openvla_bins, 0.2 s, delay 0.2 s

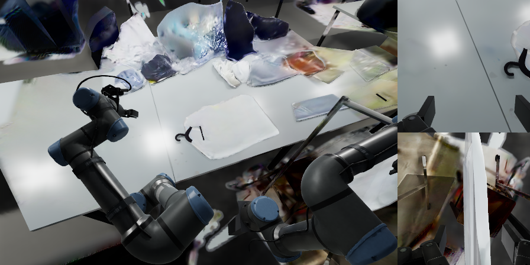R 835 187 711, 1 56 83, -72 -57 39, 64. L -357 -79 858, 2 9 100, 100 -1 -2, 88. Camera 1087, -1 -57 -82

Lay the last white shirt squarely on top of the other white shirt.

128 127 127 128 129 127 69 128 128 128 128 128 128 255
